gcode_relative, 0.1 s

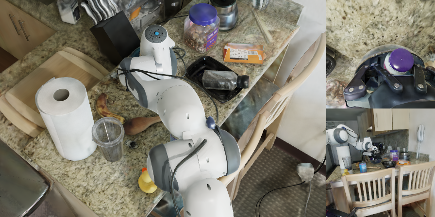R 821 -4 51, 35 1 -94, 18 98 8, 65. Camera -87 154 1124, 56 -13 -82, -23 -97 0

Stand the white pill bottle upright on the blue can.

G91 G1 X0.0 Y0.0 Z0.0 A0.1 B0.0 C0.0 S65.2
